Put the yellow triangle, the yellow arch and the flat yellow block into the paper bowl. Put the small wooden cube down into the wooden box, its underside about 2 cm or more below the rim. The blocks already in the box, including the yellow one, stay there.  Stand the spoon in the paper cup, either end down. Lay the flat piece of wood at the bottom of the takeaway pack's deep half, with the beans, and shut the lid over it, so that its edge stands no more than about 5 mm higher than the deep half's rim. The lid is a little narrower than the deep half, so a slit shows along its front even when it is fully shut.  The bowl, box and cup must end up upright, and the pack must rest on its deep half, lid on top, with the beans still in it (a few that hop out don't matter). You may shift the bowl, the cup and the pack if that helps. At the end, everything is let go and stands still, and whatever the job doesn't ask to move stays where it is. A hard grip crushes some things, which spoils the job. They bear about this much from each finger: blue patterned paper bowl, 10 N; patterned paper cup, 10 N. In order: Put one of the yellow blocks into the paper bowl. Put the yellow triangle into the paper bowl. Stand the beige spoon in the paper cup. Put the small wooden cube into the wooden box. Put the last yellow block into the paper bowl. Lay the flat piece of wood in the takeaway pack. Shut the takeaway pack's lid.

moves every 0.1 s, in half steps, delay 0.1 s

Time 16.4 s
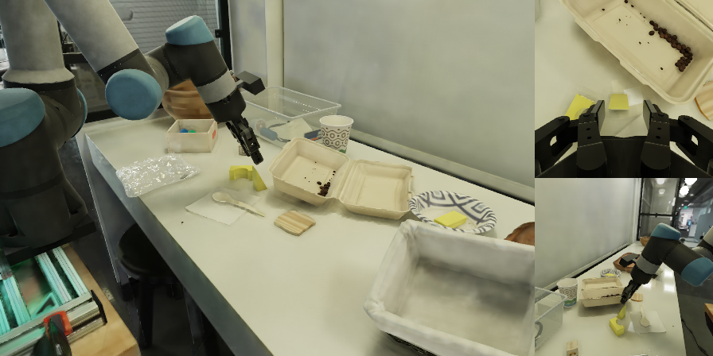C527 R487581441538591516539500408043

R493508500
hold
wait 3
R505510504
R509522506500498500500
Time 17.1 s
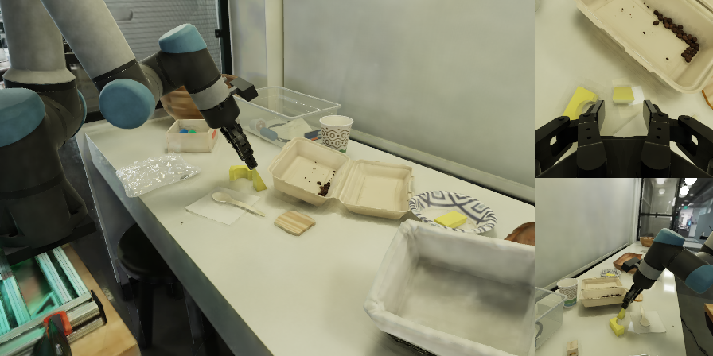C527 R485584441538591516539500408043

R512530506
R512522503499496498500
R514522505
R514524505
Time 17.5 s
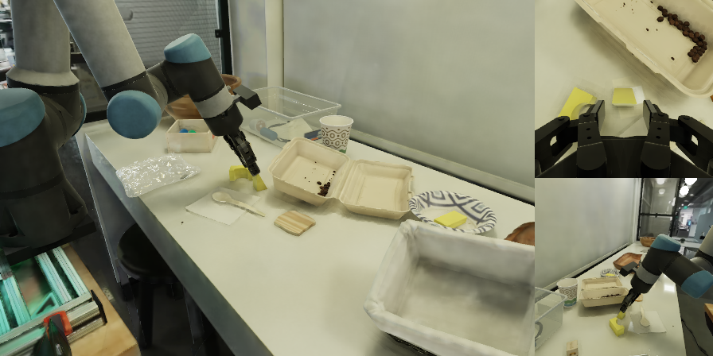C527 R486588442538591517540500408043

R515530506
R514524505
R512518503
R510512503
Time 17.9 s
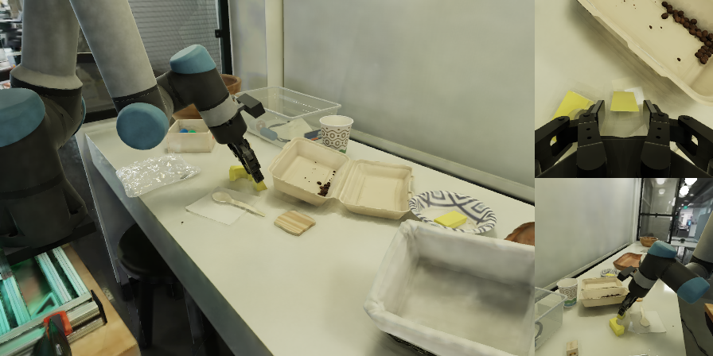C527 R488593442538591517541500409043

R507504502
R506496501
R504494499502500499472
R506496501502500499472
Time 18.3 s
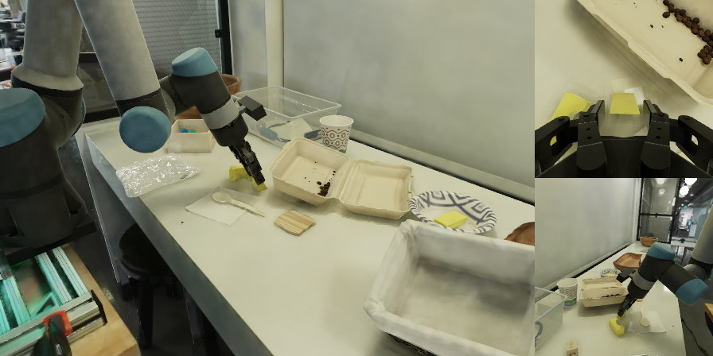C527 R488594443538591517541500409043

R504498502500500500473
R503498500500500500488
R502498499500500500488
R502498499500500500488
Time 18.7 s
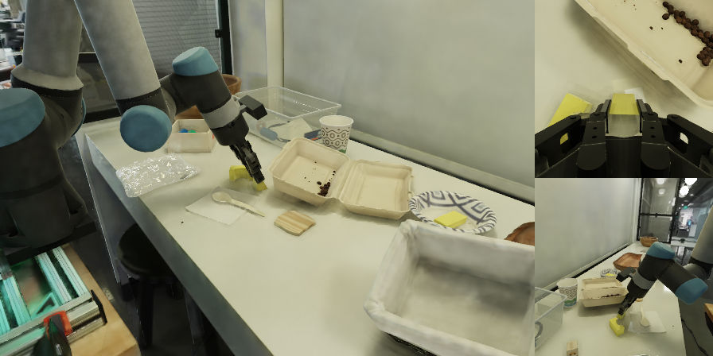C527 R489594443538591517541500409027

hold
hold
hold
hold
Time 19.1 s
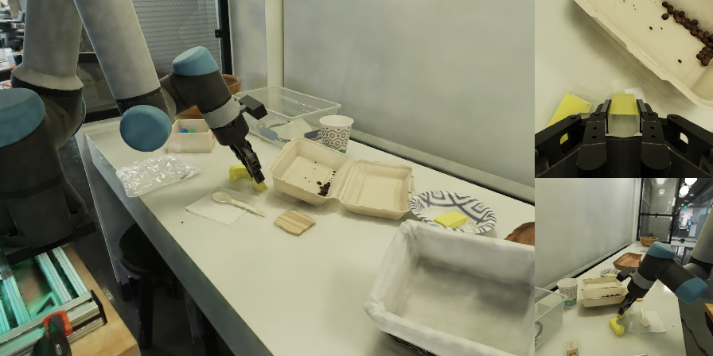C527 R489594443537591517541500409027

R497492500
R493484498
R489476496
R488472494
R486472495
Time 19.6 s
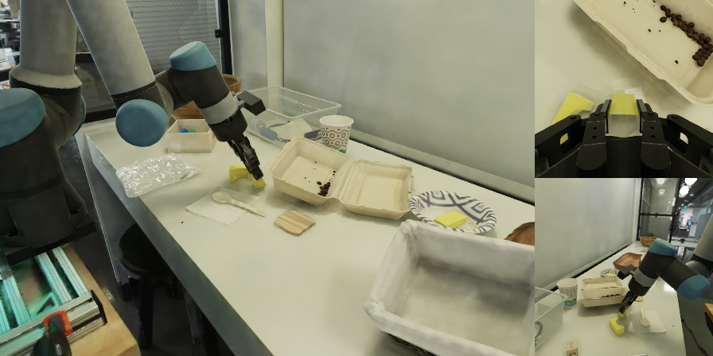C527 R488591442538591517541500409027

R486472495
R485472494
R485470494
R485472494
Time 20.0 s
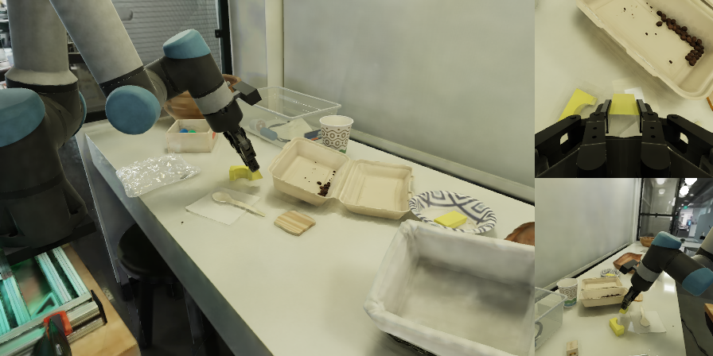C527 R486585441538591517541500409027

R486476495
R485476494
R485476494
R485472494
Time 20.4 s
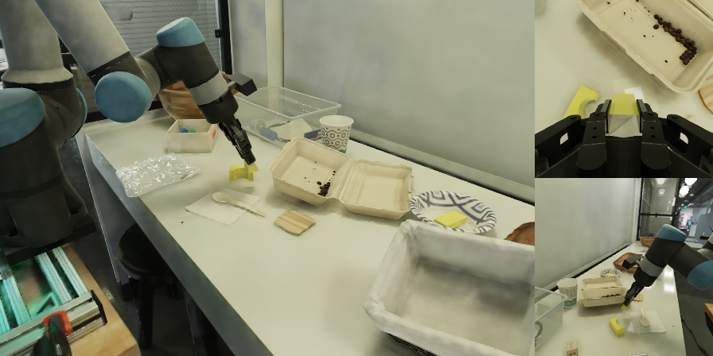C527 R484580441538591517541500409027

R484474495
R484472495
R485474494
R485472494
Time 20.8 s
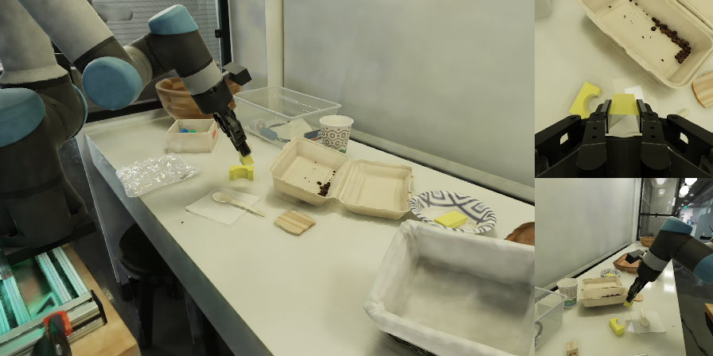C527 R481575440538591517541500409027

R488476494
R492486496
R496496498
hold
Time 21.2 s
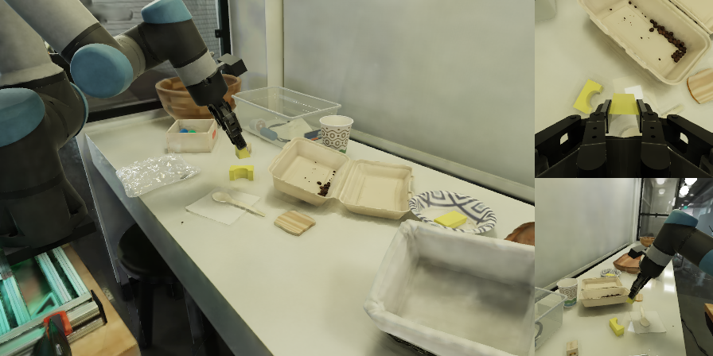C527 R480571439538591517541500409027

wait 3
R504502499500502500490
R522498493501510502490
R549494489501518504490
R577490483500530507490
R601490478499538508490
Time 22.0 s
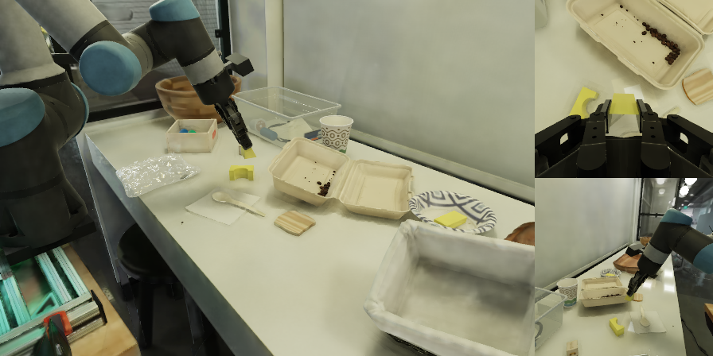C527 R485570437537592514534501406027

R620492471500546510490
R637494466499552508490
R649498462500558507490
R655502457499562506490
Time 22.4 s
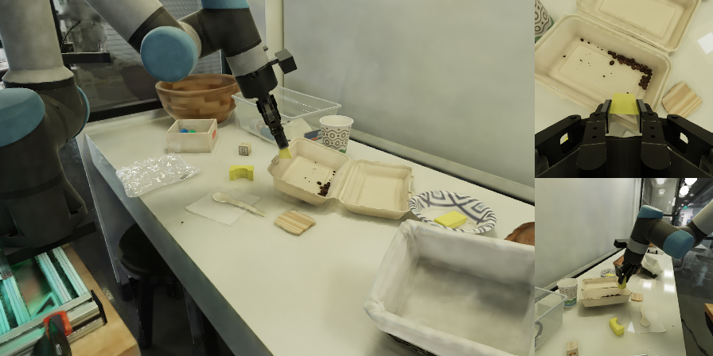C527 R507569432535594503505502400027

R660508454499564506490
R661514453496566505490
R660520451497566502490
R652526450494566499490
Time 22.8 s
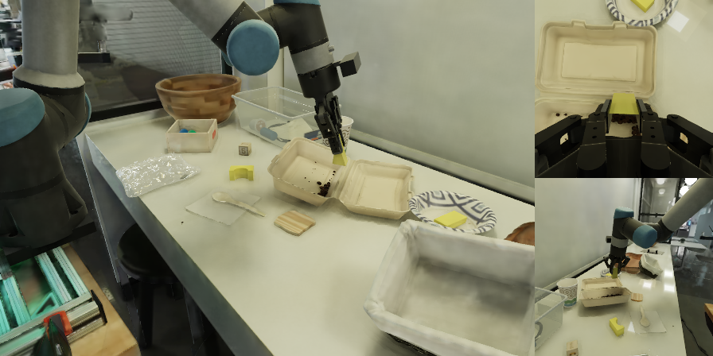C527 R536570424530595489464501407027

R642530450495564496490
R630534451494560495490
R618534455494554495490
R601536458494548495490
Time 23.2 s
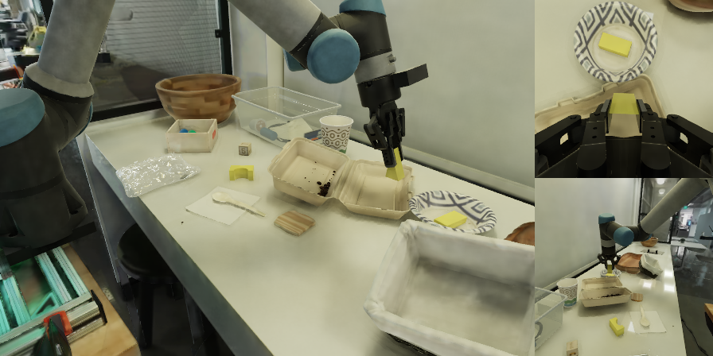C527 R562575415525593475431499428027

R585532464494542495490
R567530470495534494490
R551524477496526495490
R529516486498516497490
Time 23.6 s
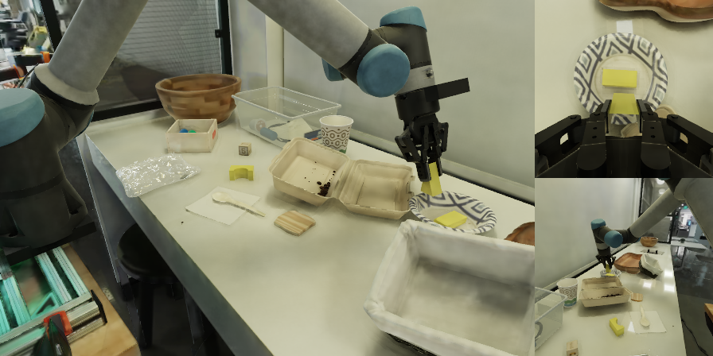C527 R577580409521592466415500447027

R514508492499508498490
R505504496
hold
hold
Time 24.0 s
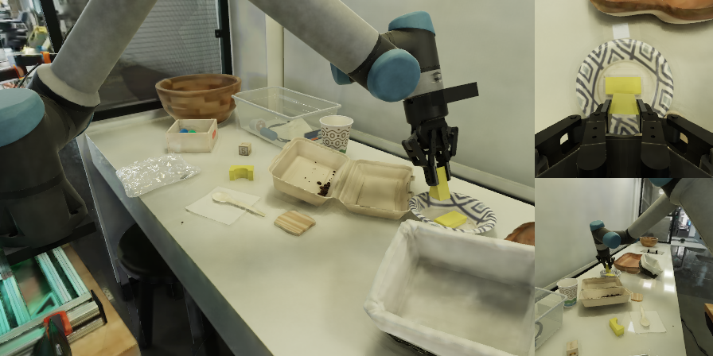C527 R579582408520591464412500452027

hold
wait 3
R500512500
R499524498
R499534498
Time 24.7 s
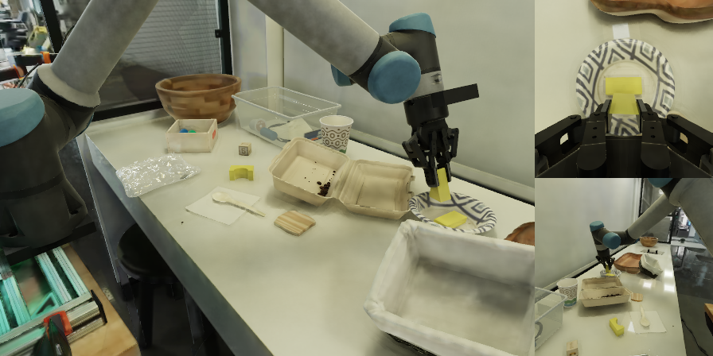C527 R579583408520591464412500452027

R497524500
R497526500
R496528501
R496536501
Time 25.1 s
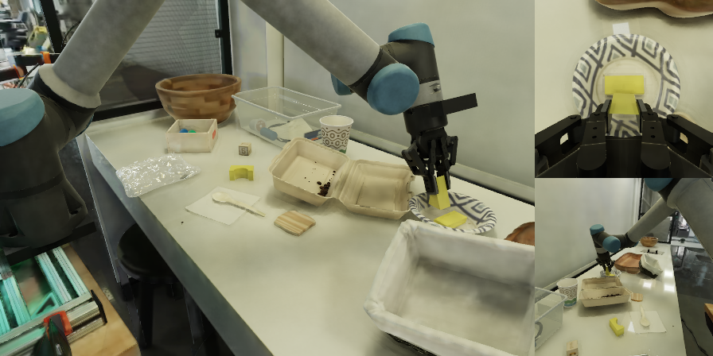C527 R580587408521591464412501452027

R496528501
R496522501
R496514501
R496510501
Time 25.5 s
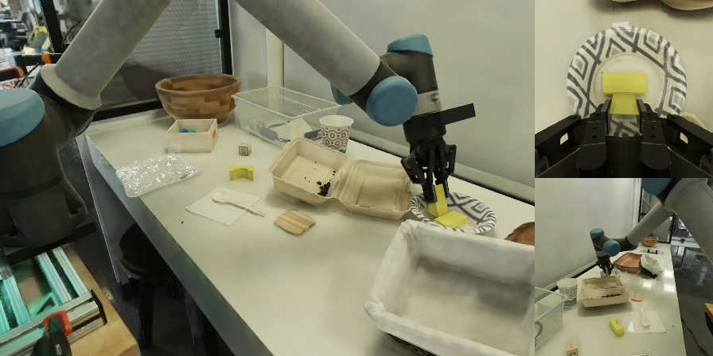C527 R580591408521591464412501452027

R496506501498498501514
R496506501498498501510
R494504502500500503510
R496504501
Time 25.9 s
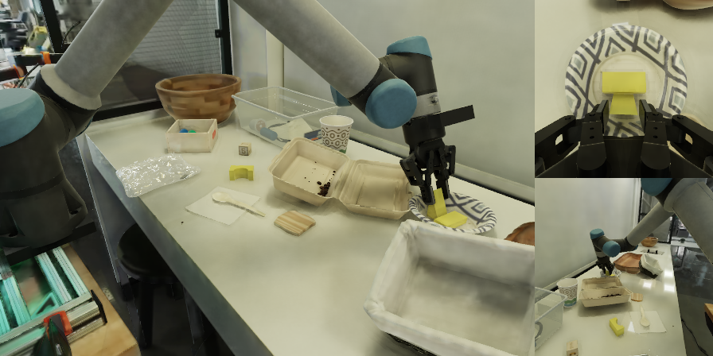C527 R580592408520591464413500452036

hold
hold
hold
hold
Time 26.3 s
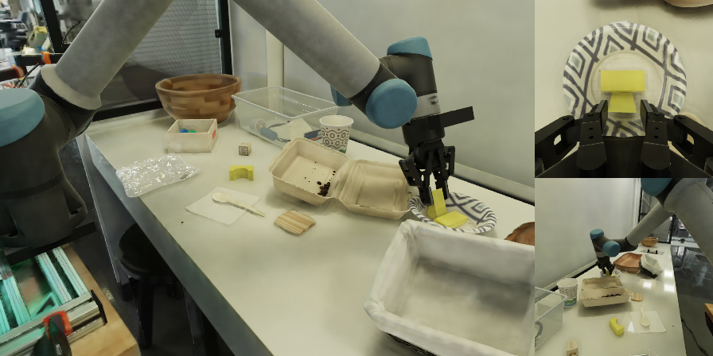C527 R579592408520591464412500452037

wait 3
R500488500
R500476500
R501464502
R503460500
R503458500
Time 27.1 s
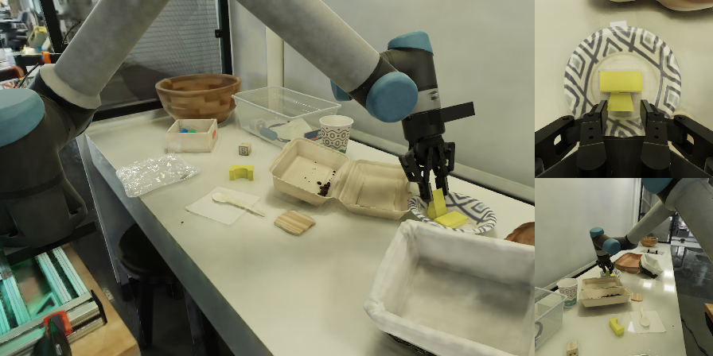C527 R579589408519591464412499452037

R504458499
R506456501
R506460501
R504472499
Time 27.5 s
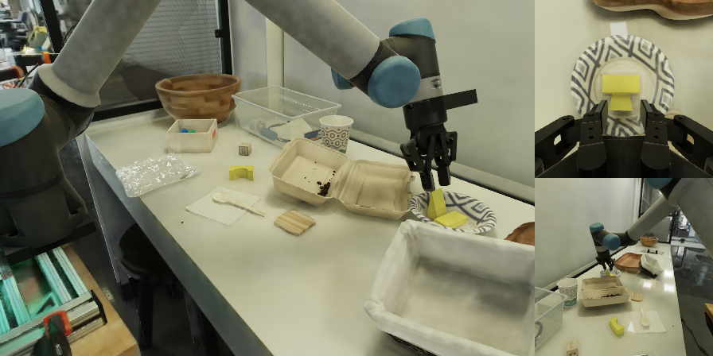C527 R579584408519591464412499452037

R504482499
R504488499
R504488499
R504488499
R504488499
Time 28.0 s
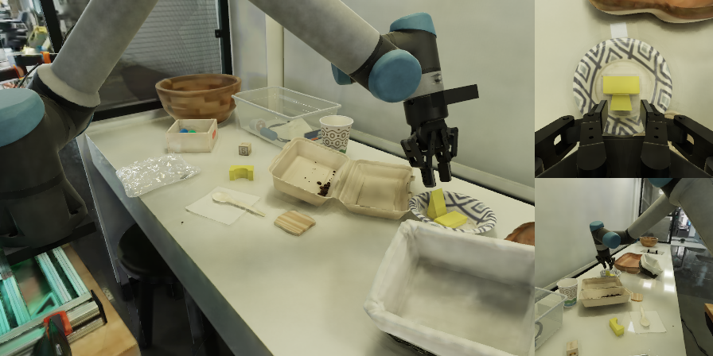C527 R579582408519591464412499452037

R503492500
R503496500
hold
hold
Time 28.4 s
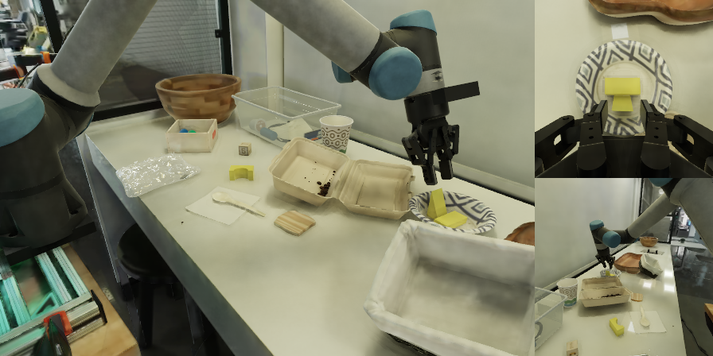C527 R579581408519591464412500452037

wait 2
R491498504500498500500
R471490514500496500500
R440482530499490498500
R406474545499486498500
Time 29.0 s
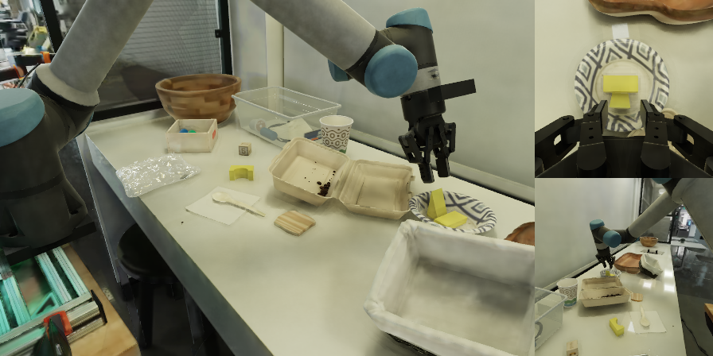C527 R576580409520591464413500451037

R375470553500482500500
R349468555500480500500
R326474554500478500500
R311478551500476500500
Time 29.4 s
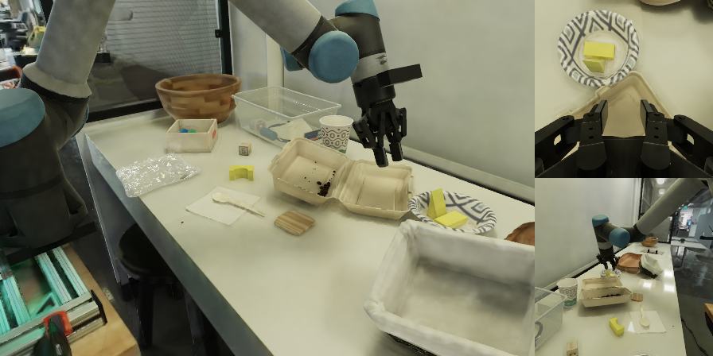C527 R553574418524591466419500441037

R302486542500476500500
R303494534500476500500
R311502523499478498500
R328506516500480500500
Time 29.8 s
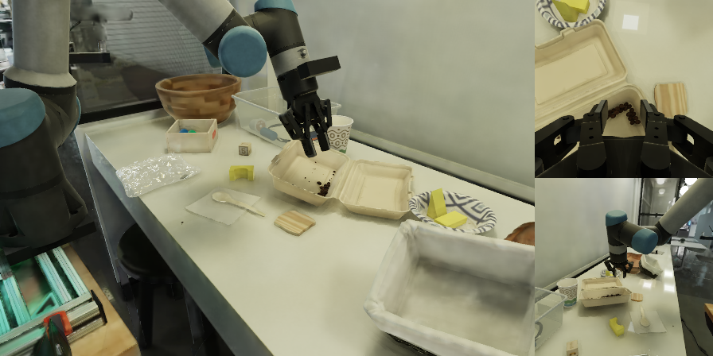C527 R518571425530591470429500430037

R352510508500484500500
R386512505500488500500
R428510501500492500500
R467506499
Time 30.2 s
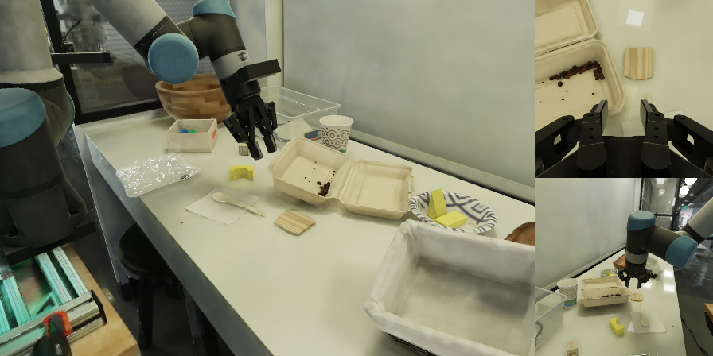C527 R493572427533590473435500424037

R490504500
R496506501
R496506501
R496504501
R496504501
R497504500
R497504500
hold
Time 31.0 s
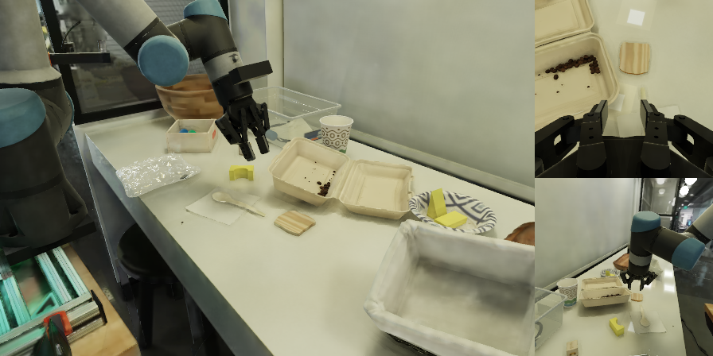C527 R490573427533590473436500423037

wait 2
R496512501
R481540501500498500500
R460574500500496500500
R442594498500494500500
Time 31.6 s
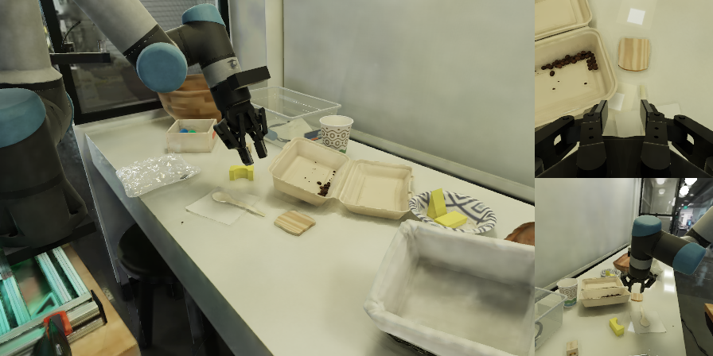C527 R488577427533591473437500422037

R432592496500492500500
R434574494500492500500
R451546494
R476520498
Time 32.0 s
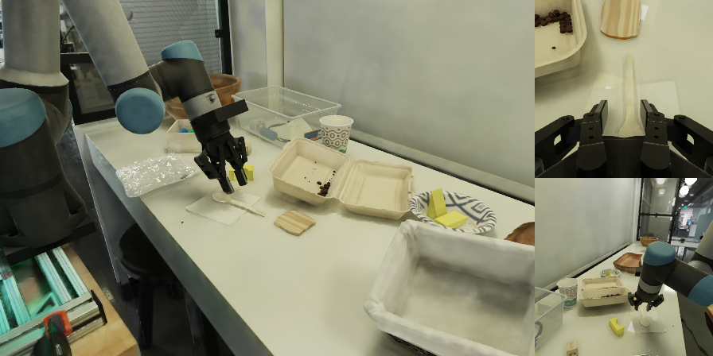C527 R477592426534590475440500420037

R494504499
hold
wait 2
R503508498499500498491
R505514496499500498491
